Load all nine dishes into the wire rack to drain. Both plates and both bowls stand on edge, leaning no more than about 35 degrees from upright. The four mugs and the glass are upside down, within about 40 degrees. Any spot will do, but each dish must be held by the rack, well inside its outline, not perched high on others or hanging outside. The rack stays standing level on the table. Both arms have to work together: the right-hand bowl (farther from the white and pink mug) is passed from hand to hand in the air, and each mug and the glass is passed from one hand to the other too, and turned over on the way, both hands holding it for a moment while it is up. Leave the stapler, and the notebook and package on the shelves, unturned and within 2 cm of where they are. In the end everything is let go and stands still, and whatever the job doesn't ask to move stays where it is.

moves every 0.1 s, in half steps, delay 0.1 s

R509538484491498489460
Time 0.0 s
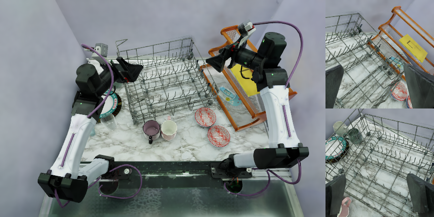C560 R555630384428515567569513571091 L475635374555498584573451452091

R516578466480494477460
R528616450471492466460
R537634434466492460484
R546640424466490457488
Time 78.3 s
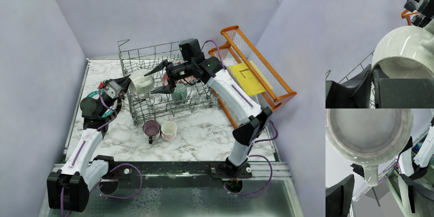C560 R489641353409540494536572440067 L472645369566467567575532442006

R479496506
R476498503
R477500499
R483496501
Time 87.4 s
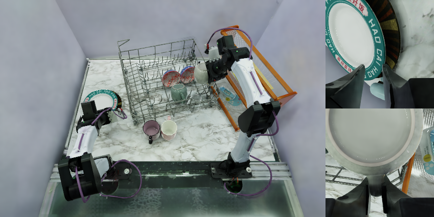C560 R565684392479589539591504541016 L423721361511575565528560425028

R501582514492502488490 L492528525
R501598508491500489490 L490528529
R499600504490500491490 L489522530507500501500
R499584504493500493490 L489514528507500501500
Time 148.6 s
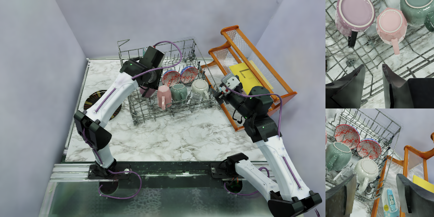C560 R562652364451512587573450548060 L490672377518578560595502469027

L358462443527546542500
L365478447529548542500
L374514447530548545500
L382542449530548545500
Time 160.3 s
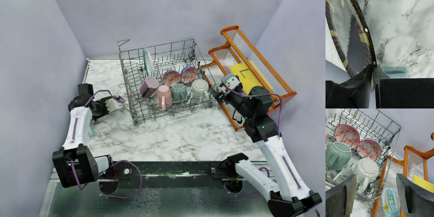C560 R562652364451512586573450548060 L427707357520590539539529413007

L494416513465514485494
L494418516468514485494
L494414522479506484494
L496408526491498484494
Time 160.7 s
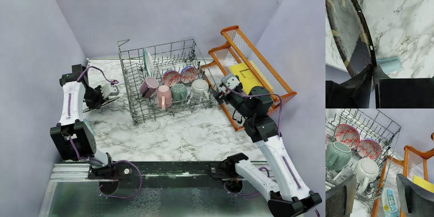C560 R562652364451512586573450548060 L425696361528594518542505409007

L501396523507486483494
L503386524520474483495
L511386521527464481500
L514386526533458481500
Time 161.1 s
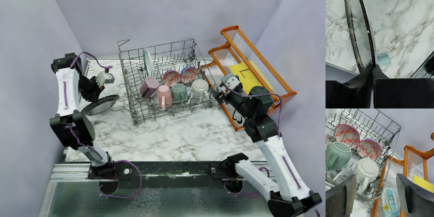C560 R562652364451512586573450548060 L426685361535593513553492416004

L519378539541456481500
L527364542548452479500
L537342543555450477497
L544324541562450478497
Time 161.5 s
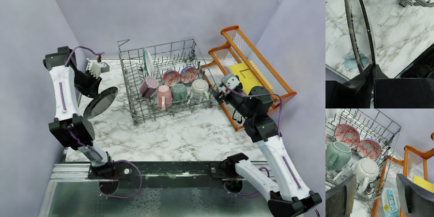C560 R562652364451512586573450548060 L430674362540589524574485434004

L551306542568450480497
L554298545573450481497
L561290549580452482497
L560286556584450484497
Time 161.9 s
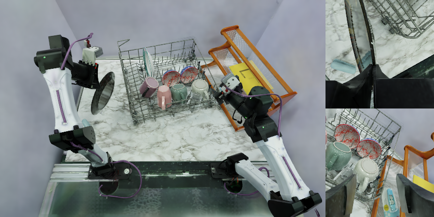C560 R562652364451512586573450548060 L438655363538580546589482459004

L566282567590452486497
L573274578597454484497
L591288597597462481497
L603302613594466479497
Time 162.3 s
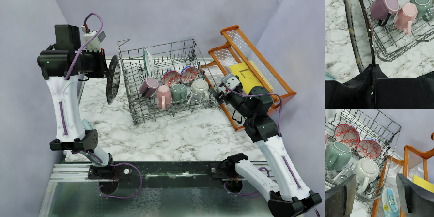C560 R562652364451512586573450548060 L453637366533568565594478475004

L612336636587472478497
L615358653581474475497
L620380660576480471496
L627390664575484467495
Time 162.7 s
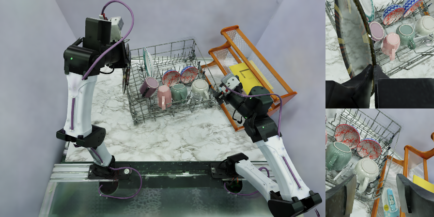C560 R562652364451512586573450548060 L472632377528559576596477483006

L618410666570484466494
L608426668566482468494
L582450666561478471494
L562466665557476475500
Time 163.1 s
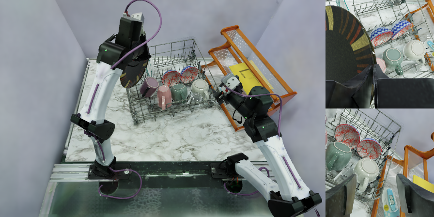C560 R562652364451512586573450548060 L490639396526551582595470488003

L526486643549474484500
L503494629545474489500
L500500500500500500500
L500500500500500500500
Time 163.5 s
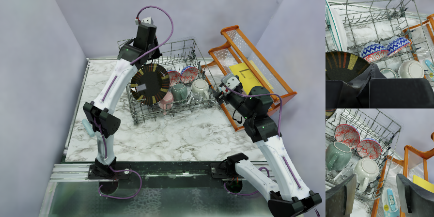C560 R562652364451512586573450548060 L498654411522551584594465497000

L495470493506502500500
L494452519521500500500
L496442526526502501500
L496440529530502502500
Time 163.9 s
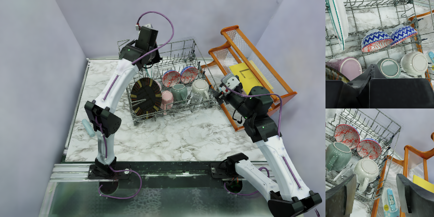C560 R562652364451512586573450548060 L497660407521560577593465502000

L495438530530504502500
L496434531533504502500
L499434531533504502500
L502436528531504501500
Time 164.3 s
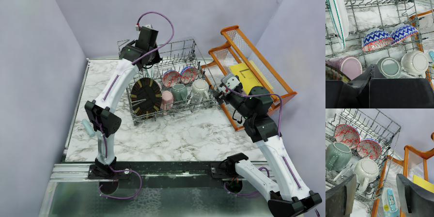C560 R562652364451512586573450548060 L497660407521560577594465502000

L500440524527502500500
L500448518523502499500
L499454513518500497500
L501460508514500496500
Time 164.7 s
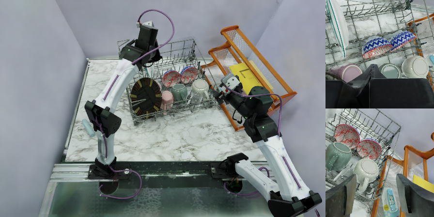C560 R562652364451512586573450548060 L498657410521554581594467498000

L500468503510500495500
L500480500505500497500
L501492499
hold
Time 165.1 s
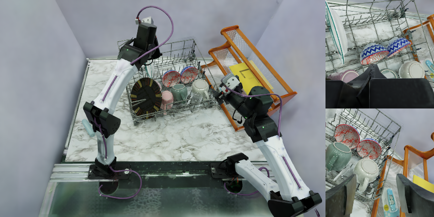C560 R562652364451512586573450548060 L498652411522549584594466495000

L501508499
L501510499
L501512499
L501510499
L501510499
L500510500
L500510500
L500510500
L501510499
R479510511484502509468 L476522482489498501540
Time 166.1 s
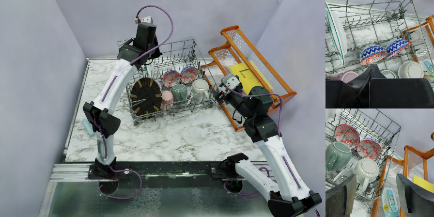C560 R562652364451512586573450548060 L498651411522548585594466495000

R459522525466504518468 L450534463479496503540
R420530544446502524477 L409544443470492503540
R394518556438502531500 L377540428468488503516
R376518564434506532500 L361538419469486502512
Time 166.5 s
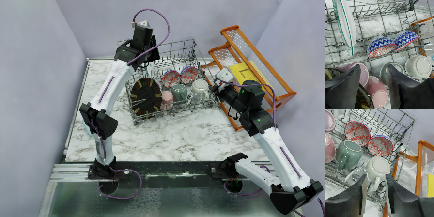C560 R554656368449524583574463556028 L490656407518556580595468501044

R372522560431510532500 L363540413469486502506
R366514555434512535500 L370550411466488502500
R360514555433514537500 L374560413466490502500
R356520557436514536500 L377572412465490504500
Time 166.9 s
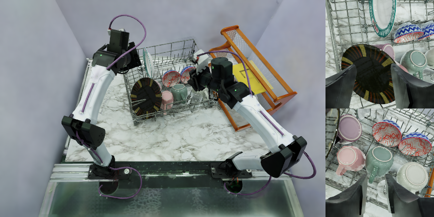C560 R533663379446546571577493563028 L467659395509566574594469515053

R352524558437514535500 L378578411463490505500
R361532548447512530500 L386580412465490506500
R372536539455510527500 L387586413465492506500
R406544513469506520500 L391596412463492505500
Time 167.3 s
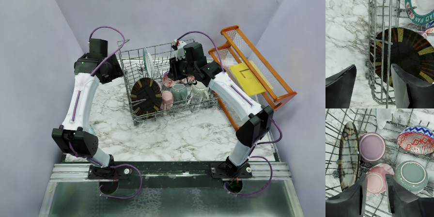C560 R511670391444557560580520556028 L446669383501577564592475530053

R433542497480502514500 L393602413463492505500
R461516490489502512500 L397604414465492504500
R474498493498500511500 L401604415465492504500
R480496496499500510500 L400602417468492503500
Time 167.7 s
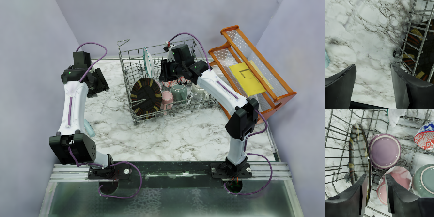C560 R503677392443562554581529551028 L428682371492586550589483543053

R483498495499498507500 L402602418469490505500
R484494497500498506500 L402604421472490505500
R484492497500498506500 L405606426475490504500
R486492498 L415604436478490504500
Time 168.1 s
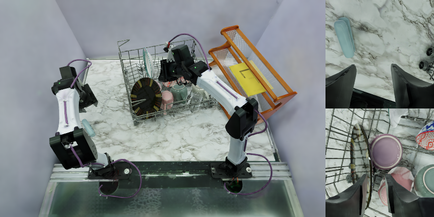C560 R502677392442561554581531551028 L412698357487593533584493554053

R489494498 L426606445480492504500
R493496499 L455598460483496501500
R496496502 L477594469484500497500
L492564482490504496500
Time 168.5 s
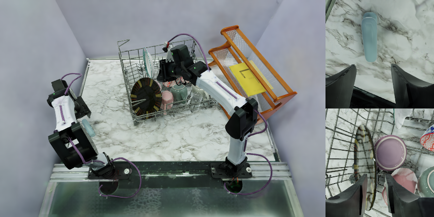C560 R500677392441560554579532551028 L402711349484596524580499560053

L496540489494504498500
L497524492
L499522492
L503522487493502496500
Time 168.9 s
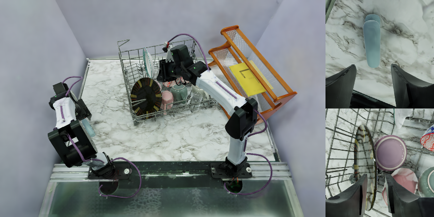C560 R500677392441560554580532551028 L401715349484596523581499559053

R501494501 L503522484493500496500
R501494501 L505520486493500496500
R501494501 L502514489494500498500
R503496500 L501506496
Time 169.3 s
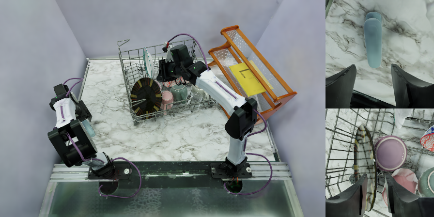C560 R500677392441560554579532551028 L401717347485597521581500559053

hold
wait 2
R496508499503502500500 L497510503501500501500
R489516498 L495518509
R483536493 L495532509504500501500
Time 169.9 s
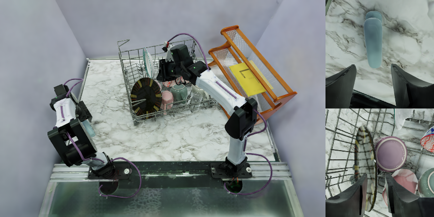C560 R500676392440559554579532552028 L401718347485597521581500559053

R479558487 L494540510
R484574488 L495544509
R487566491 L492542512
R493536499503504503500 L492528515506502502500
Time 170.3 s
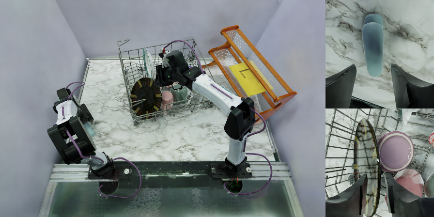C560 R496685389440561552579532553028 L401725347486597520581500559053

R496524502503504503500 L492526515506502502500
R499518501 L494524513506500502500
R500524500 L496526510
R503526497 L499524507
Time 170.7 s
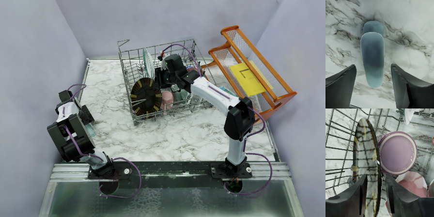C560 R495688390440559553578532553028 L400730347485597521581500558053

R504520496 L498520509
R504514496 L498518509
R505516497 L499514507
R507516495 L499514504
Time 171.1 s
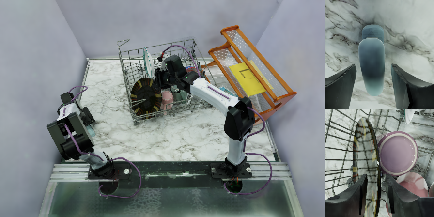C560 R494689390439559553578533553028 L400733347485597521581500558053

R507516495 L499514504501500499500
R507512495 L500512503
R503500497 L500508503
R500492500 L502502504
